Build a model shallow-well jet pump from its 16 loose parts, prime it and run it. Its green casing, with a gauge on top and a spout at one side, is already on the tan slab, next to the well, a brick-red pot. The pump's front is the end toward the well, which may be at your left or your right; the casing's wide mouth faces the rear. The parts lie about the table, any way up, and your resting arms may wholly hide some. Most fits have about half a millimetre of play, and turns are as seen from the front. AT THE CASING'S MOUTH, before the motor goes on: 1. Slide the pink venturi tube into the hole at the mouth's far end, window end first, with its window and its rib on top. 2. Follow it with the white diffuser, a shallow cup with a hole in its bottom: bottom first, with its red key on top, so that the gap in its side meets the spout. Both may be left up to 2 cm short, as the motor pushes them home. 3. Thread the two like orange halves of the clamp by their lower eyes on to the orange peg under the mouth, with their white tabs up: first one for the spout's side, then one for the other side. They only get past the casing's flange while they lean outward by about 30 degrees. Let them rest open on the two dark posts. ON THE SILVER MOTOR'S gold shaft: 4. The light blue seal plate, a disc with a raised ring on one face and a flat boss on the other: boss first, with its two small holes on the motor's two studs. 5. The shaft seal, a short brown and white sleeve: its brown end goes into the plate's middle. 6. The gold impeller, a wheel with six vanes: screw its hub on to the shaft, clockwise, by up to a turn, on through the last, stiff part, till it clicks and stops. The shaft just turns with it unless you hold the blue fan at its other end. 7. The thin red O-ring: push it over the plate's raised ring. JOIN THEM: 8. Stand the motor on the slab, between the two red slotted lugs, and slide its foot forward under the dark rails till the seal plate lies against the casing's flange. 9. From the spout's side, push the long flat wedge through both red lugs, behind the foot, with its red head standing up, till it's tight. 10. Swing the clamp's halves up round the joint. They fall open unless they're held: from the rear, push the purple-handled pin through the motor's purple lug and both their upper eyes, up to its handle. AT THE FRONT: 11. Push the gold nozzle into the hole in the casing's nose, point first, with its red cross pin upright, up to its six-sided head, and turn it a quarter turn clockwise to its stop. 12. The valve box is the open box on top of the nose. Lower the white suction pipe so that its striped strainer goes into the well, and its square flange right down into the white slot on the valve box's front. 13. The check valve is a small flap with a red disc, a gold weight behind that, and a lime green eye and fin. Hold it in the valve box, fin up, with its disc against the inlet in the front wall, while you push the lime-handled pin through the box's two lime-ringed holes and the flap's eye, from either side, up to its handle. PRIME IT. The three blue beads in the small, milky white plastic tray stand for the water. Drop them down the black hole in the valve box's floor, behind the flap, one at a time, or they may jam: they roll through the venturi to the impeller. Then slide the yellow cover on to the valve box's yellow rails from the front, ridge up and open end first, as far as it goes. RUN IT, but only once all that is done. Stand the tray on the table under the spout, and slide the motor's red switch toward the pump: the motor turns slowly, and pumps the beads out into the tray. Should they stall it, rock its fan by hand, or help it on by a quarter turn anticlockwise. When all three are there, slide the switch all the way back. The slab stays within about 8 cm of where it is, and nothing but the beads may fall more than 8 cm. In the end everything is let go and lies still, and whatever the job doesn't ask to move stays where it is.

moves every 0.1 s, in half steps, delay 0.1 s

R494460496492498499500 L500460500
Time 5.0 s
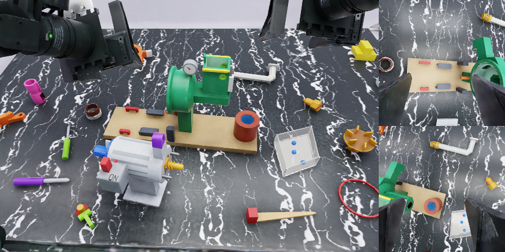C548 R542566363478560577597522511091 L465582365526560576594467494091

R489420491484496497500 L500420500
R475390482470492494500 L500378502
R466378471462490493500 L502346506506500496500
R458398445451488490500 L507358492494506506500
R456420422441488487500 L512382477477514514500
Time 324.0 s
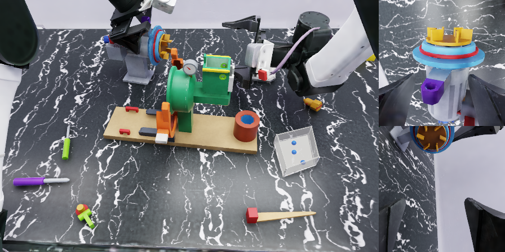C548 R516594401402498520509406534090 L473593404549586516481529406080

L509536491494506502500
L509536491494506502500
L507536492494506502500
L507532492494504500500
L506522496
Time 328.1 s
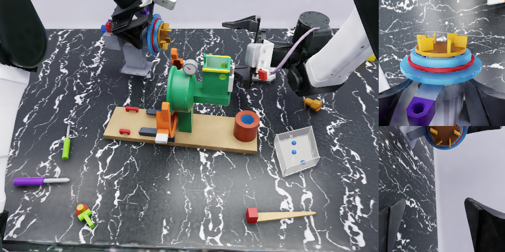C548 R516594401402498520509406534090 L474590403549586513478527406062

L498516500
L498516500
L498516500
L498514500
L498516500
L498516500
L498520498
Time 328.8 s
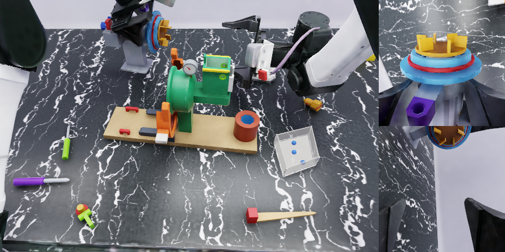C548 R516594401402498520509406534090 L474589403550586514478528406062

L498522498
L498522500
L498520500
L498516500
L498506500
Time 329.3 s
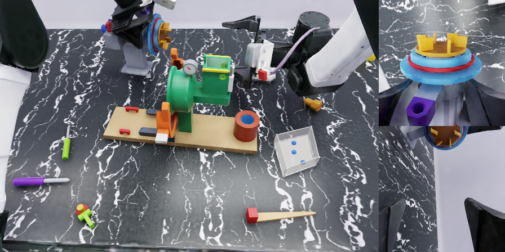C548 R516594401402498520509406534090 L474591403549586512478525406062

hold
L498494498
L498494498
L499462468500498500490
L497432436500494500490
L497424407500492498490
L500408396504492496490
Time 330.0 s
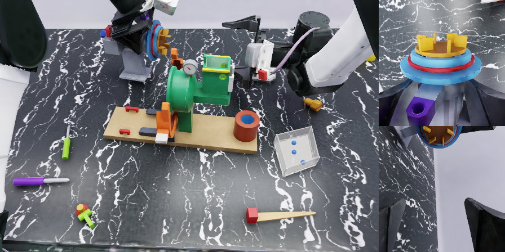C548 R516594401402498520509406534090 L472593396546588507478519404062

L508402402513492493490
L511420439515494493490
L509452442512492495490
L503478438508492497490
L498494418504490498490
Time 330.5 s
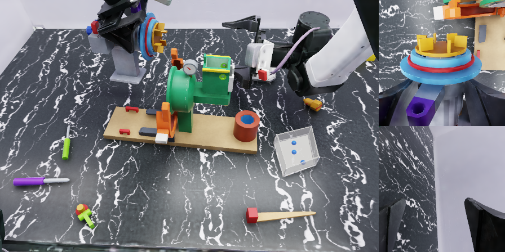C548 R516594401402498520509406534090 L473581382548587511481523405062

L499484432504492496490
L505480436508492495490
L508484446513492493490
L505502442510492495490
L505506442506492496490
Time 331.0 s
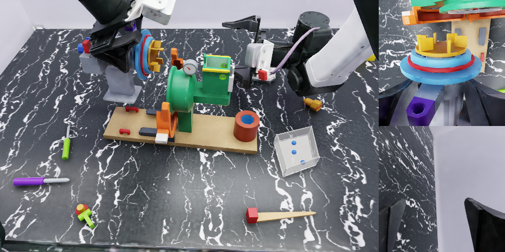C548 R516594401402498520509406534090 L472582365547588511483521404062

L505500466506492496490
L507506489508494495490
L506512502510494495490
L506520504508494497490
L504520500506496496490
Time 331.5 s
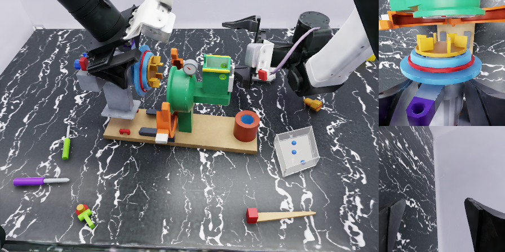C548 R516594401402498520509406534090 L472586360547587511485521403062

L504512500508496497490
L506510500508498497490
L506508500508498497490
L506508500508498497490
L506504500508498497490
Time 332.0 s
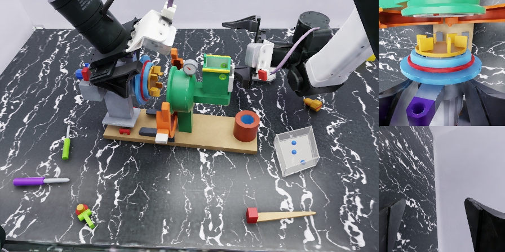C548 R516594401402498520509406534090 L472590359547588511486520403062

L506498500508496497490
L506492500508496497490
L506490502508498495490
L504492500508498497490
L502494500506498496490
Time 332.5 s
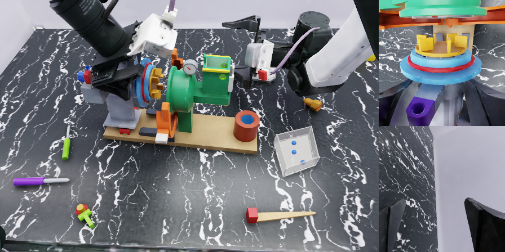C548 R516594401402498520509406534090 L473590359547587513486522403062

L502494500504498496490
L504494502
L504496504
L504500502
hold
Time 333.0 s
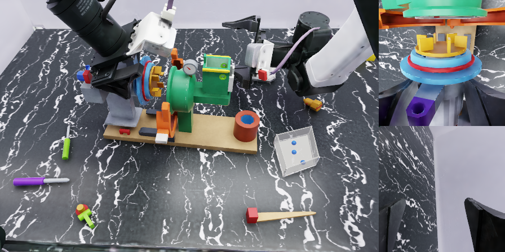C548 R516594401402498520509406534090 L473589359548586515488524404062

hold
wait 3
L500508500
L502514500502500500490
L504520500
L504520502
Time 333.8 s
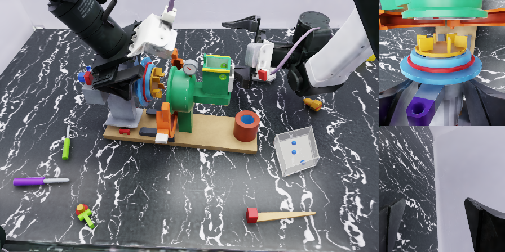C548 R516594401402498520509406534090 L473592359548586515488524404062

L502516504
L500520504
L500518504
L500510504
L500506504
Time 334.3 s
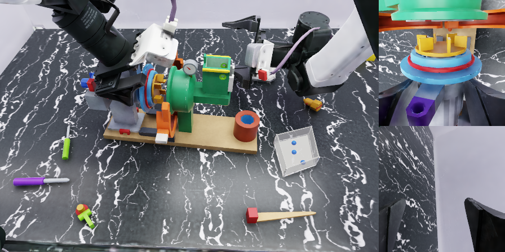C548 R516594401402498520509406534090 L474594359549586516487525404062

L500504504
L500504504
L500504504
L498506504
L498506502
L498506502
L498504502
L498504502
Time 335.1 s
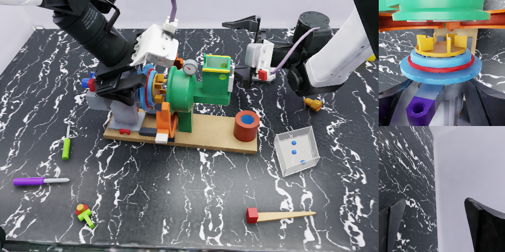C548 R516594401402498520509406534090 L474594359549586517488525404062

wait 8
L504502498
L508500499
L516500497
L520500498
L524500496
L526500496
L528500496
L529500494
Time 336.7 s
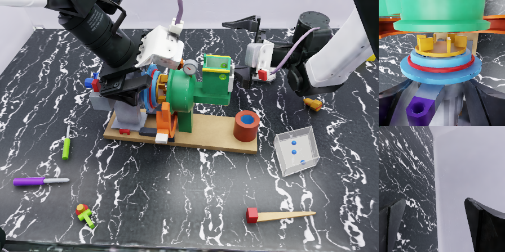C548 R516594401402498520509406534090 L476594359548586518488526404062

L526500496
L524500496
L522500496496502494490
L520500496496504494490
L520500496498504494490
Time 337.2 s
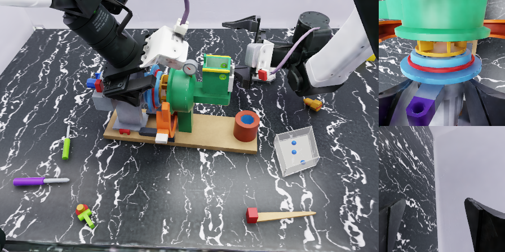C548 R516594401402498520509406534090 L477594359546587518489526404062

L520500496498504494490
L518500497498504494490
L514500497498504496490
L506500500
hold
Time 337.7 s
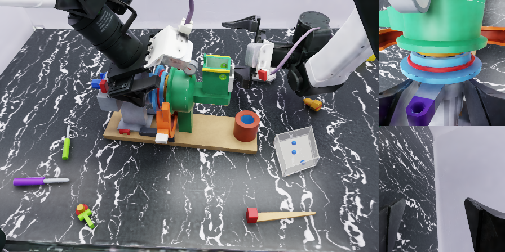C548 R516594401402498520509406534090 L479594358548586517488526404062

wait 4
L506500498
L516500497
L522500496
L527500494500502498490
L529498494
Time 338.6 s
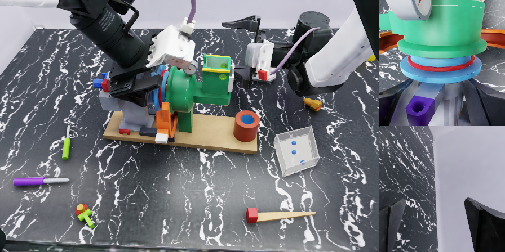C548 R516594401402498520509406534090 L480594358548586517487526404062

L533498495
L537498495
L541498493
L541498493498500494490
L541498495497500492490
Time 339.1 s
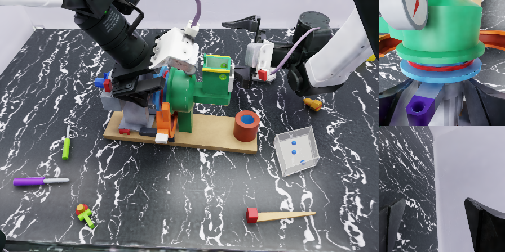C548 R516594401402498520509406534090 L481594358546587517486526404062

L539498495497500492490
L539498495497500490490
L539496495499500490490
L539498495499500490490
L539496495499500490490
L539498495499500490490
L539496495499500490490
L539496495499500490490
L539496495499502490490
L539496495499502488490
L539496495499502488490
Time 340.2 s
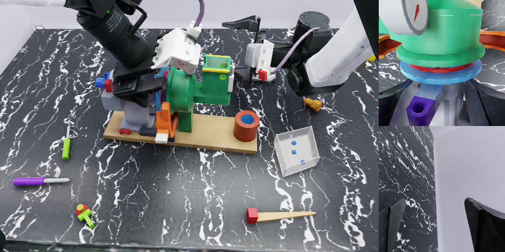C548 R516594401402498520509406534090 L481594358545588517486525404062

L539496495499502488490
L539498495497502490490
L539498493497502490490
L539498493497502490490
L539498493497502490490
L539498493497502490490
L539498493497502490490
L539498493497502490490
L539498493497502488490
L539498493497502488490
L539498493497502488490
L539498493497502488490
L539498493497502490490
L539498493497502488490
L539498493497502488490
L539498493497502488490
L535498495497500488490
L528498498497500488490
L524500498497500488490
L522500498497500486490
L518500499497500486490
L514500499497500486490
L512500499497500484490
L510502499497500484490
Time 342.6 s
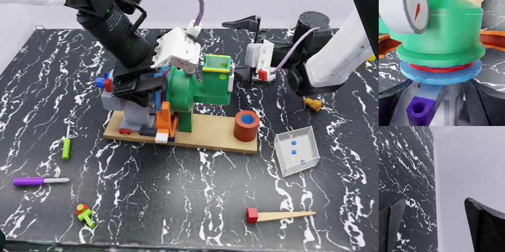C548 R516594401402498520509406534090 L481594358546588516487525404062

L508502499497500486490
L510502499499502486490
L516504495499502486490
L523504494499502486490
L523504492499502488490
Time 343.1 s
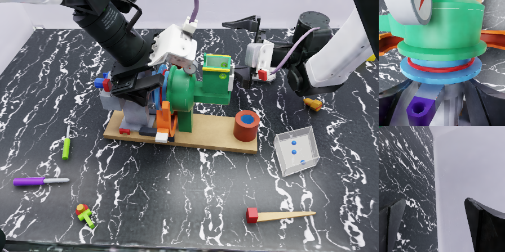C548 R516594401402498520509406534090 L480594359547587515488524404062

L527504492499502486490
L529504492499502486490
L533504493499502484490
L537504491499502484490
L537504491499502484490
L535504493499502484490
L533504493499502484490
L531504494499500484490
L531504494499500486490
L531504494499500486490
L531504494499500486490
L531504494499500486490
L531504494499500486490
L531504494499500486490
L531504494499500486490
L531504494499500486490
L531504494499500486490
L522504498499500486490
L514502499499500488490
L512502499499500488490
L508502501499500490490
L502502500499500490490
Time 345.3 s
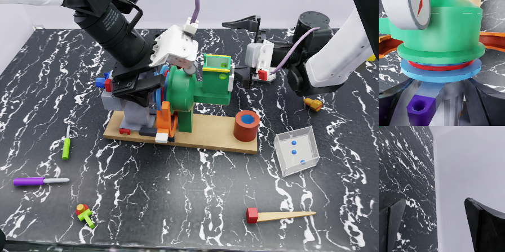C548 R516594401402498520509406534090 L481594358548586515487524404062

L500502500499500492490
L496500502500502494490
L492500499
L490500499
L492500499
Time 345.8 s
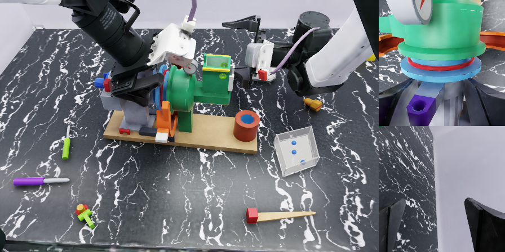C548 R516594401402498520509406534090 L480594359550586514488523403062

L494500498
L494500498
L494500498
L494500498
L494502498
L496500498
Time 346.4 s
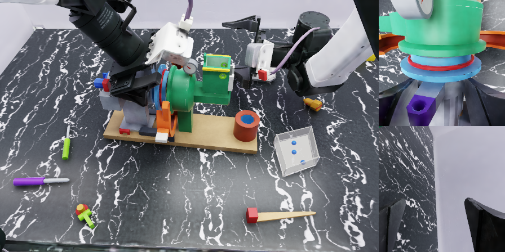C548 R516594401402498520509406534090 L480594359551585514487523404062

L496500498
hold
hold
hold
hold
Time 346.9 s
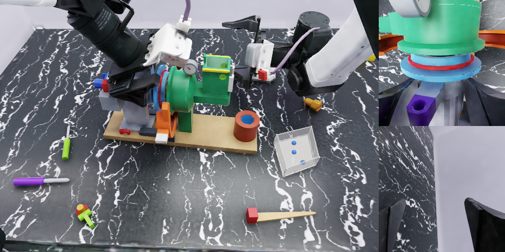C548 R516594401402498520509406534090 L480594358552584514486524404062

L504500498498498500490
L512500495498500498490
L517498493
L518498495498498496490
L522498496498498494490
L529498494498498494490
L533498495499500492490
L535500493497500492490
L533498495497500492490
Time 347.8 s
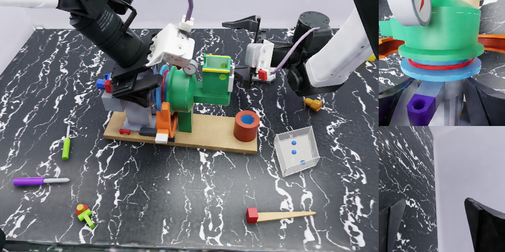C548 R516594401402498520509406534090 L482594358553584514487525404062

L533500495497498492490
L528498496496498494490
L526498496496498494490
L520500498496500496490
L516500497496498496490
